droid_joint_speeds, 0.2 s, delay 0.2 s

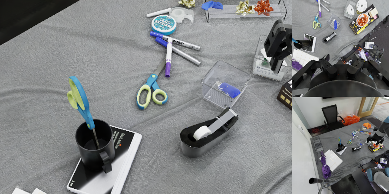R joints -204 -117 116 -90 -91 19, 330 -7 360, 0 -2 -100, -68 -73 2, 85. Camera 190 494 862, 44 -42 -80, -69 -73 0

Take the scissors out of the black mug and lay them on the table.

[0.54, 0.40, -0.07, -0.51, 0.05, 0.30, 0.00]
